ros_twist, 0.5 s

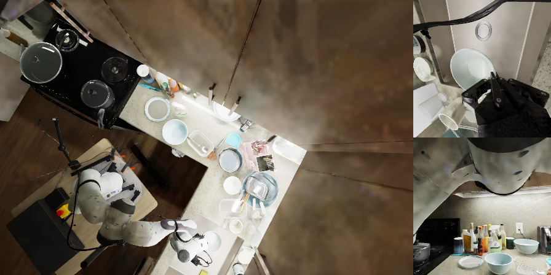R 263 -733 186, 13 -29 -95, -34 89 -32, 5. Camera 692 -266 1555, 4 4 -100, 76 -65 0

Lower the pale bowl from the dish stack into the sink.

twist: {linear: {x: 0.031, y: -0.024, z: -0.179}, angular: {x: 0.00, y: -0.02, z: -0.05}}
gripper: {position: 0.000}
